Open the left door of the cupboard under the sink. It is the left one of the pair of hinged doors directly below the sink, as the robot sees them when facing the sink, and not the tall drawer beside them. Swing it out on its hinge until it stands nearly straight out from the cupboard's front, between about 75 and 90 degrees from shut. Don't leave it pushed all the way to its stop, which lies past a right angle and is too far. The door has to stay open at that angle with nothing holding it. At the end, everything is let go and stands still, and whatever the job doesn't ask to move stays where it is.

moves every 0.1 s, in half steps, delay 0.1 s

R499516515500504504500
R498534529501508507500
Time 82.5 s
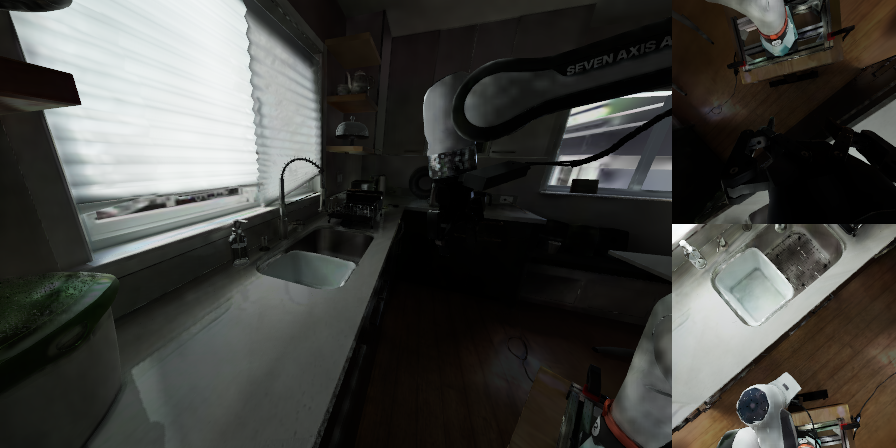C517 R571549360523597493412518457084e641479282

R497554548502514513500
R498570560502518517500
R498576564501520519500
R495578565501522519500
R493576564500522521500
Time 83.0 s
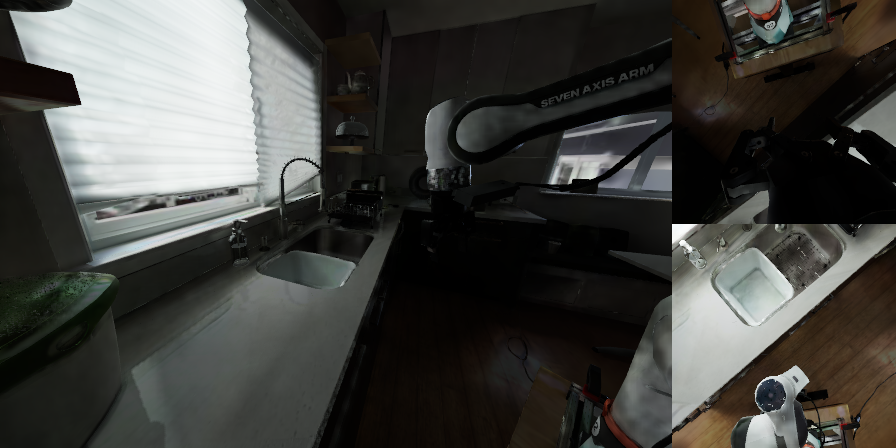C517 R571559369516599494408512463084e640478284

R491574563502524522500
R491574563502524522500
R491574563503524520500
R491572563501524519500
R493574564501522519500
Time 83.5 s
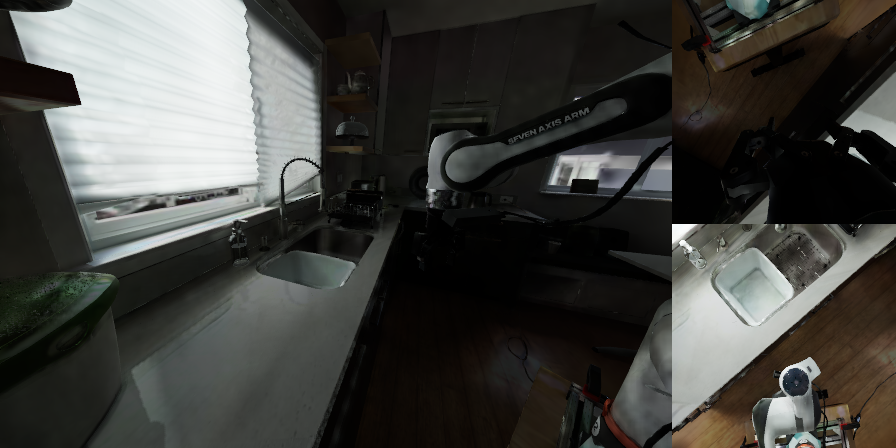C517 R571573381503600494403502474084e636476290

R492574566501522519500
R494574567503522520500
R493574569502522522500
R495574570502520522500
R495574570500520521500
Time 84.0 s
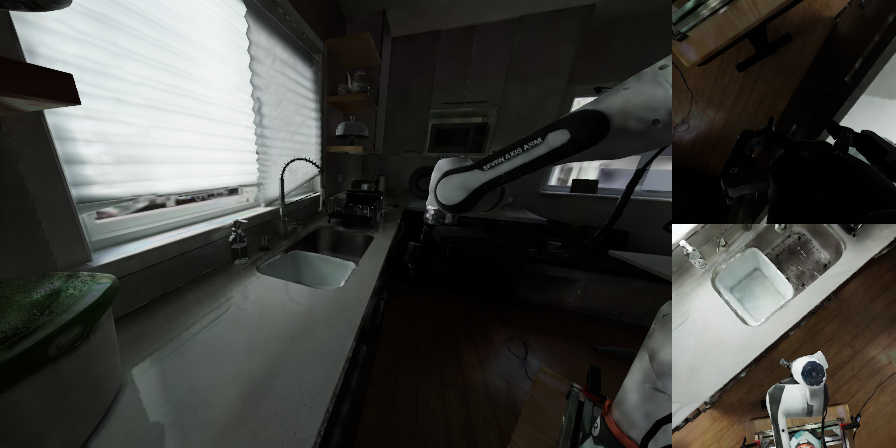C517 R569587392491600497401491487084e632475299

R496576571501518519500
R497576573503518520500
R497576573504516518500
R499576574504516518500
R499576574504516518500
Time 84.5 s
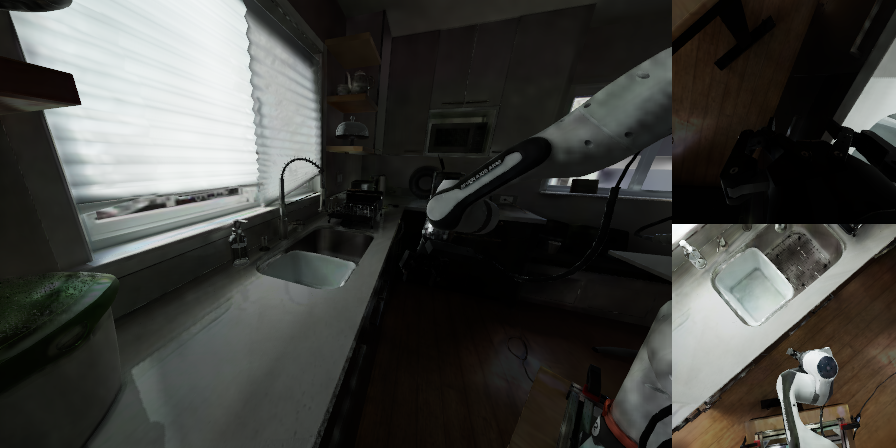C517 R569601404479598500402479499084e626476312

R495574577504516518500
R495574581504518518500
R493574585504518518500
R493576587504516518500
R493578589505516516500
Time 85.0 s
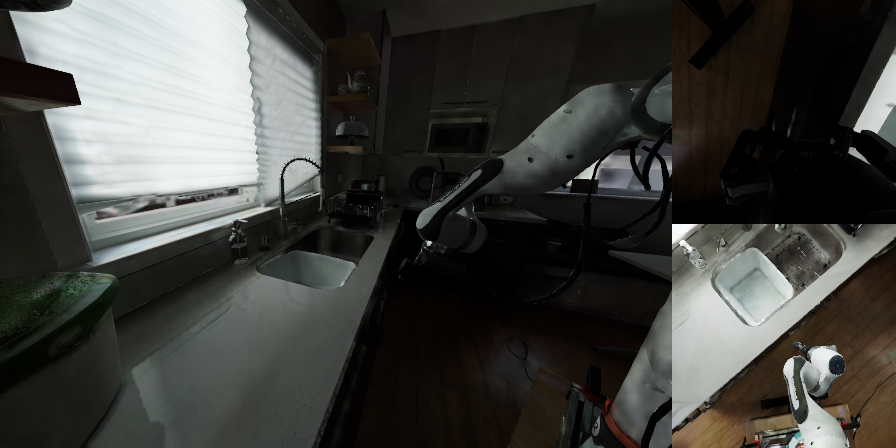C517 R568614414468595504406468511084e618479326

R495578590507516517500
R493578589507516517500
R493578589507516517500
R492578591507518517500
R492564579506514514500
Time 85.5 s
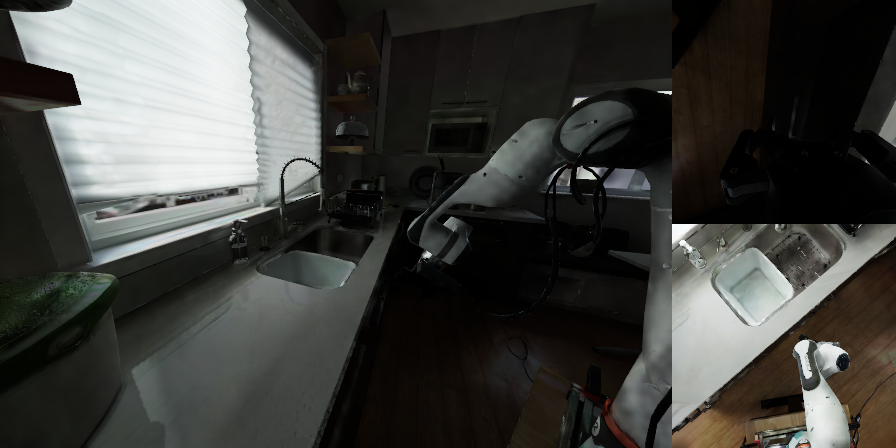C517 R568628426459591510412458521084e612487342

R492558575506512514500
R491550568505512512500
R491544563505510512500
R493530548505508507500
R493526544505506507500
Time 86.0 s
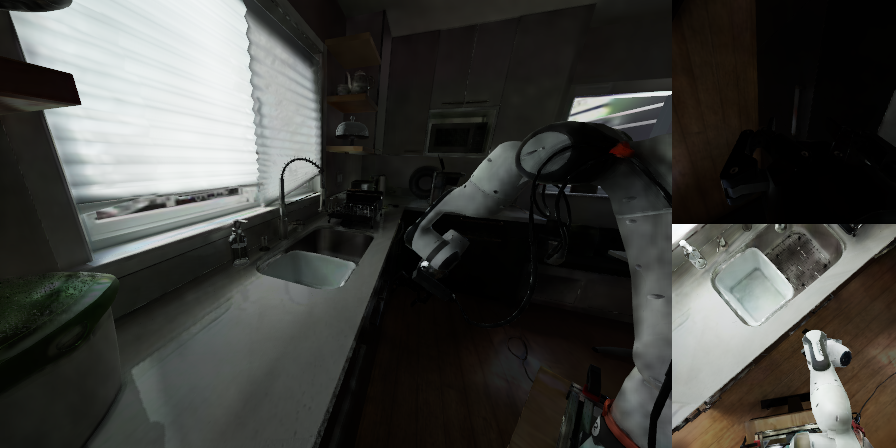C517 R568638435453587514417451527084e610495353

R495520540505506507500
R495518538506506506500
R496516537506506506500
R497514532506504506500
R497514530506504506500
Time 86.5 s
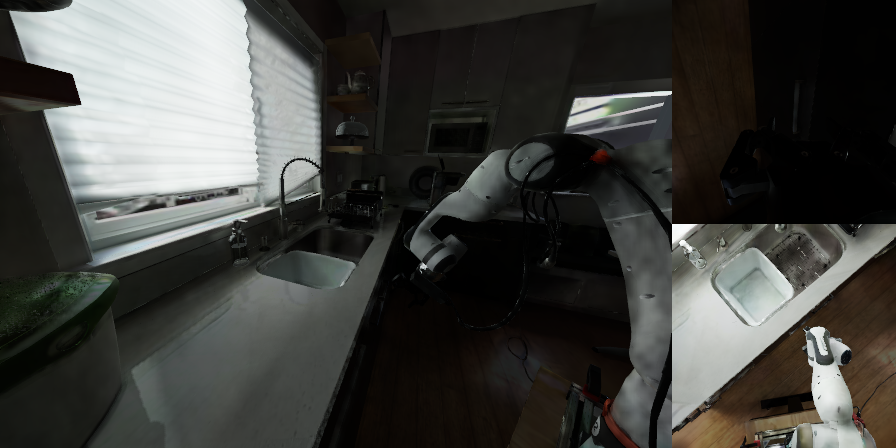C517 R567642439451586516419448529084e610499358

R499514531504504505500
R499514531504506505500
R498510529504504505500
R497506523505502503500
R499502520
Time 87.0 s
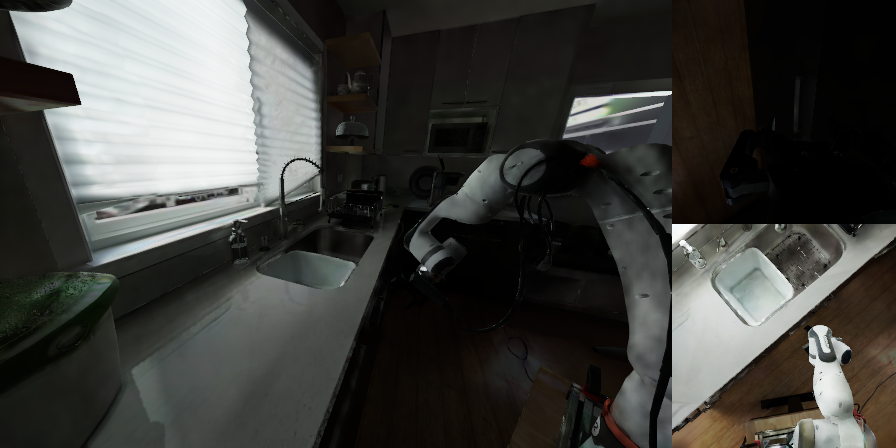C517 R567645441450585517421447531084e610501360

R498500517
R498498517
R500498518
R501500514
R502502510
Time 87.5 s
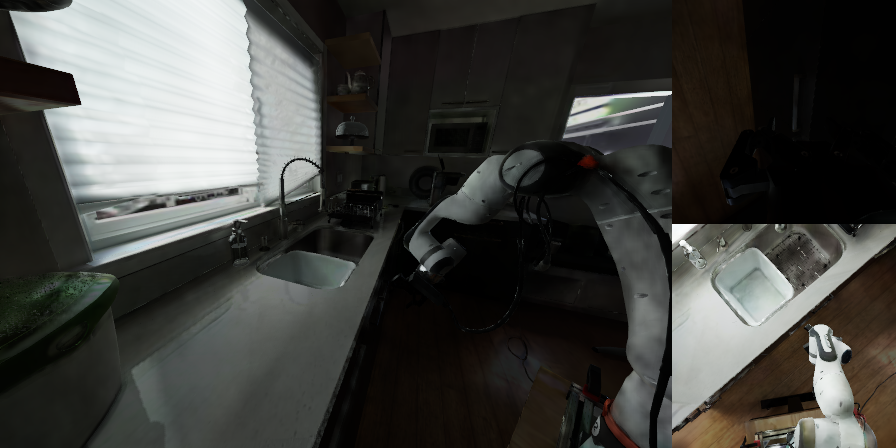C517 R567645443449584518421446530084e610502361

R502502505
hold
hold
hold
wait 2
R483514493500500500460
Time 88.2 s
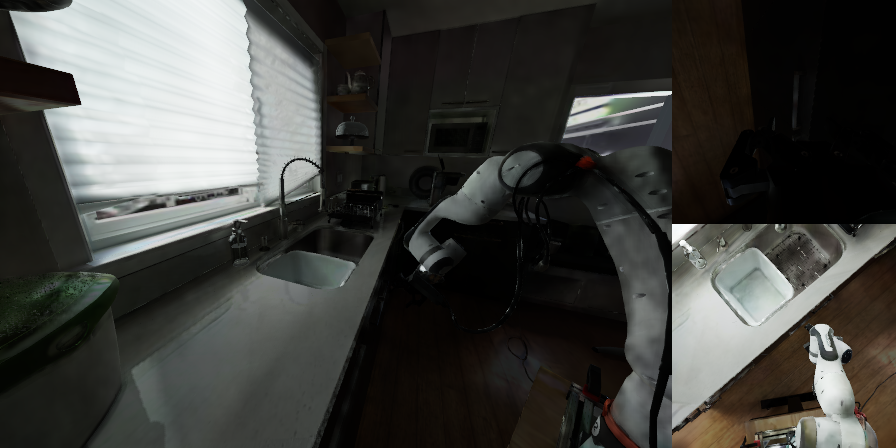C517 R567645444449584519422446530084e610503362

R467532489500500500460
R455548487500500500460
R449558489498498499460
R450564496499498497467
R450564501501498498477
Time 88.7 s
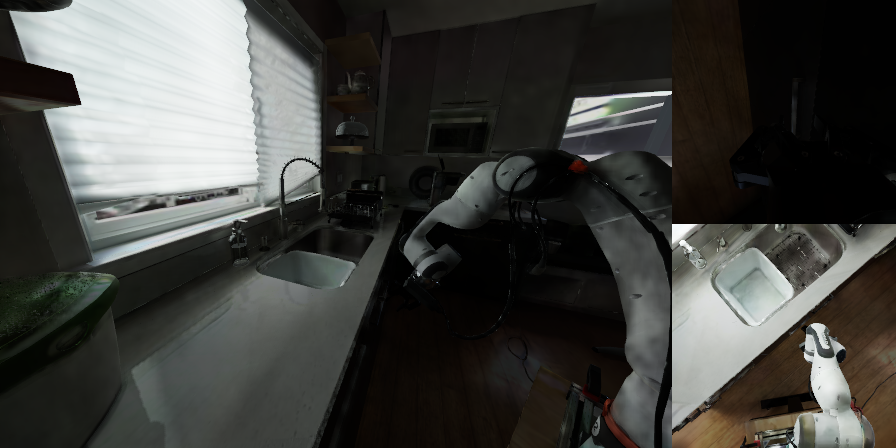C517 R561650441448584519422445530049e608506364

R452564506501500498486
R455560508
R469546511
R475540514
R479534514
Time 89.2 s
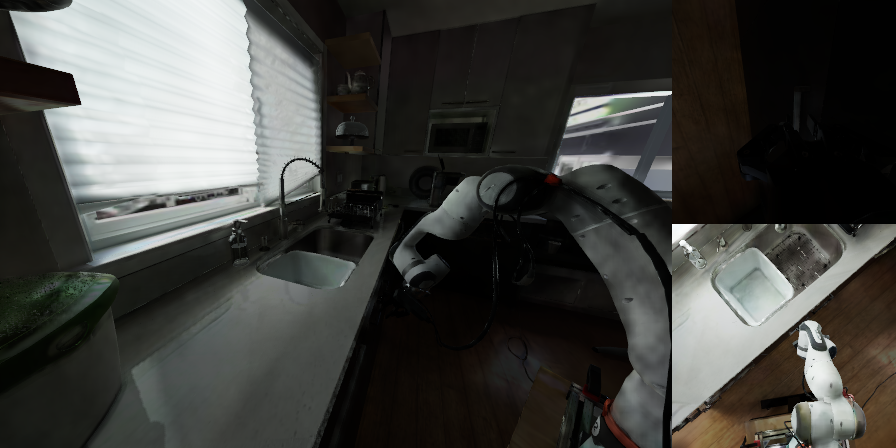C517 R553661441448584518422445530030e604515369

R482528513
R483526511
R484524509
R484522509
R487516507
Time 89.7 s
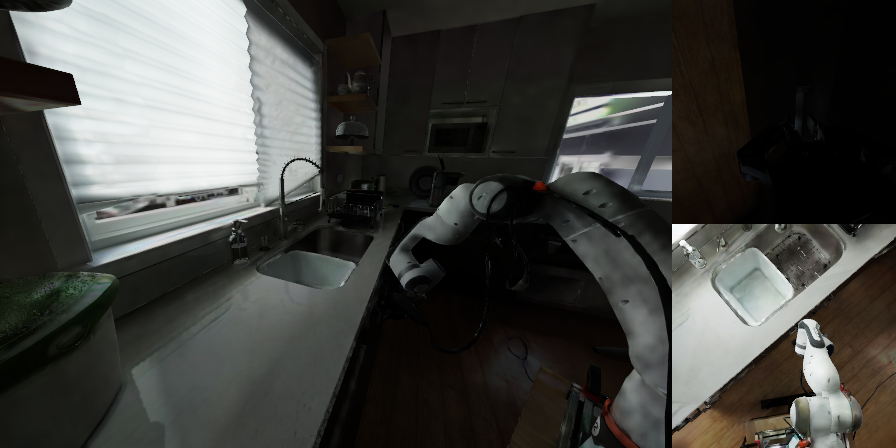C517 R550665442448584518422445530030e602519371

R487516507
R487516507
R487516507
R488514505
R491510504
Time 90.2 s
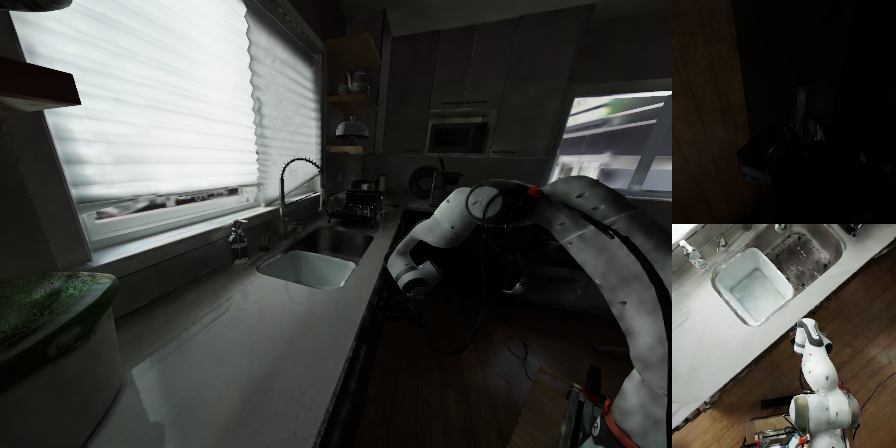C517 R549668443448584519422445530030e601522372

R494506503
R496502503
hold
hold
hold
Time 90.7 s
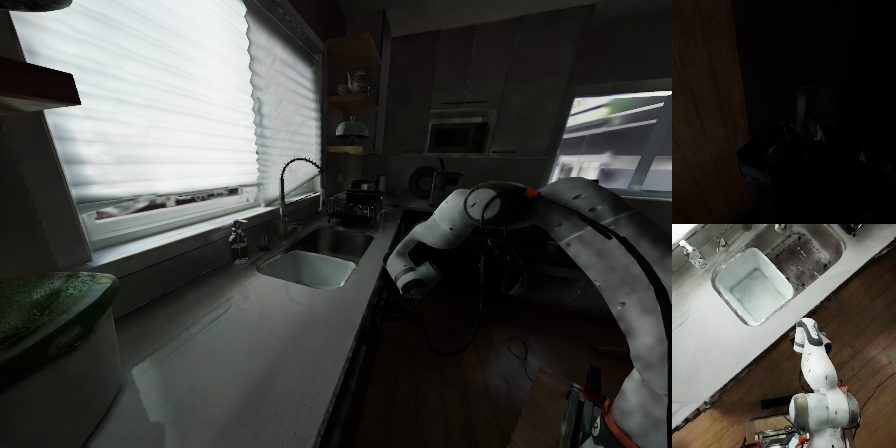C517 R548669443448584519422445530030e601523372

hold
hold
hold
hold
hold
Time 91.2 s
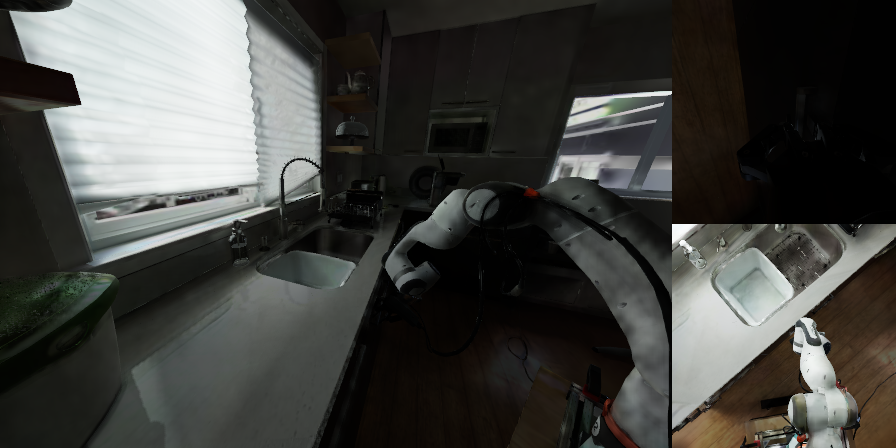C517 R548669443449584519421446530030e600523372

hold
hold
hold
R498500499500500500470
R498500499500500500470
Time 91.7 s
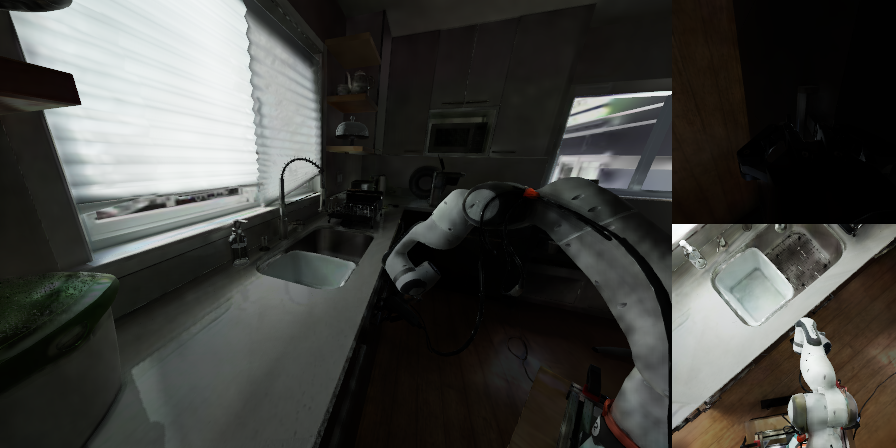C517 R548669444449584519421446530029e600523372

R499500497500500500472
R501500498500500500482
R510500494499504502485
R520500488499510502485
R540500476500518500485
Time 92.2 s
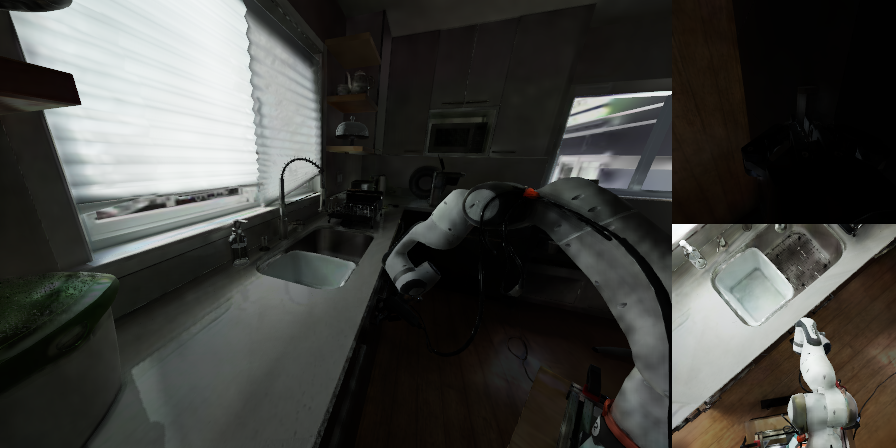C517 R548669443449584520422445530015e600523372

R560500464498526499490
R582500448496532498490
R596500435496538498490
R587500438496532498490
R585500430495532497490
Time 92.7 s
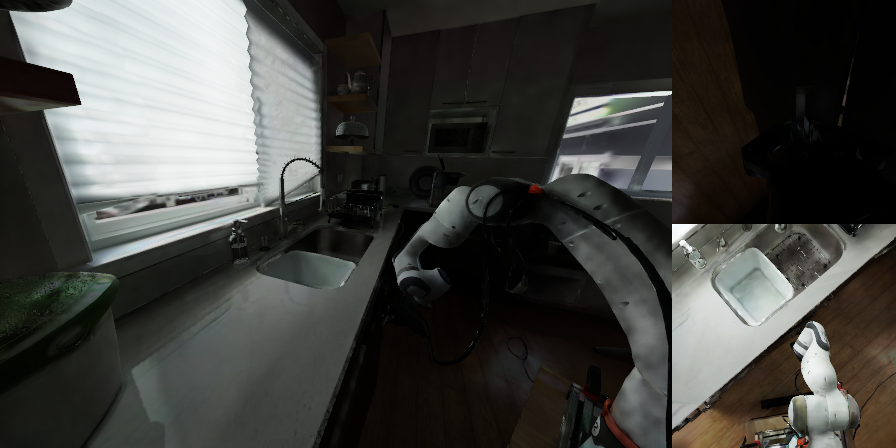C517 R556669439453583530429444543015e601520370

R583498424496532498490
R572498429496528498490
R572498420496530500490
R573498414496532500490
R563498420497528501490
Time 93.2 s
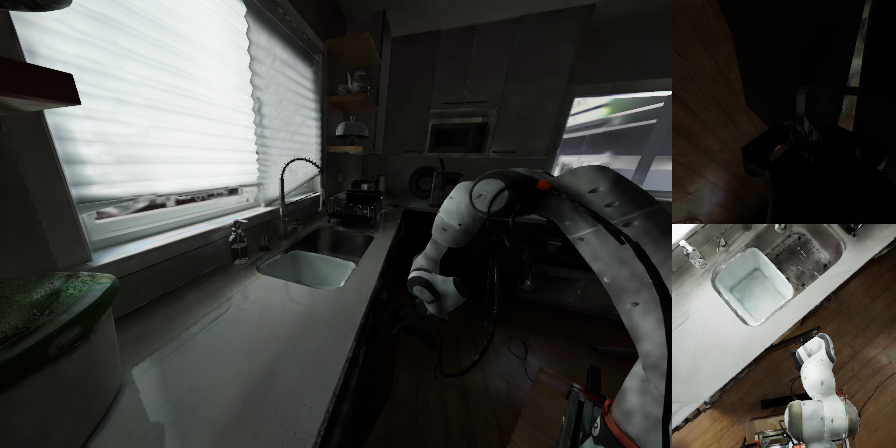C517 R568669430461583539439445557015e599514366

R563498411497530501490
R561498403497532501490
R551498412497528501490e464468452
R549498404497530501490e420476421
R548498396497532501490
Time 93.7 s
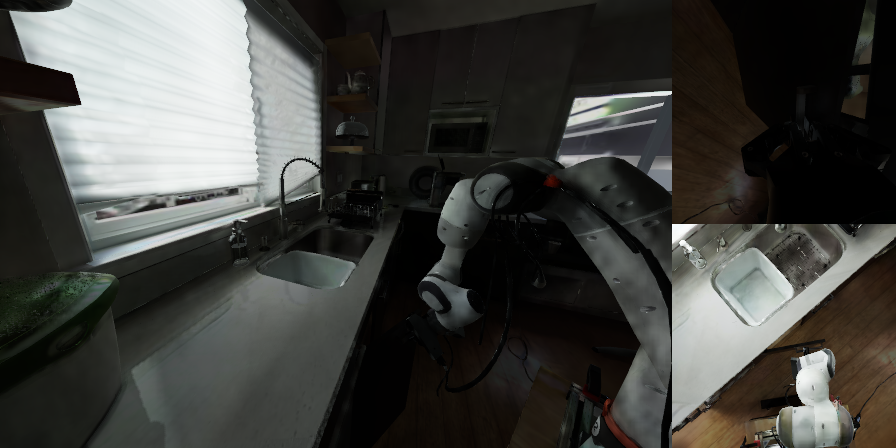C517 R577669419470583546452445569015e593510359

R539498405496530503490
R536498397496534503490e295562271
R532498393497540505490e287618197
R525498407499536506490e326632201
R521498400502538505490e362668155
